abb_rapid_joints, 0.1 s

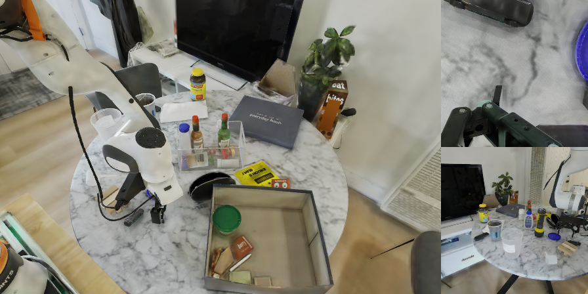R joints 37 40 -35 -141 83 157 -9, 385 -77 0, 0 4 -100, 90 44 1, 88. Camera 130 -470 743, 58 40 -71, 58 -81 2
MoveAbsJ [37.1,39.7,-35.0,-140.9,83.1,156.5,-9.2], vmax, fine, tool0;
g_MoveTo 87.8;

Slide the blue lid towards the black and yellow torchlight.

MoveAbsJ [39.0,39.4,-34.8,-141.7,83.2,158.0,-6.5], vmax, fine, tool0;
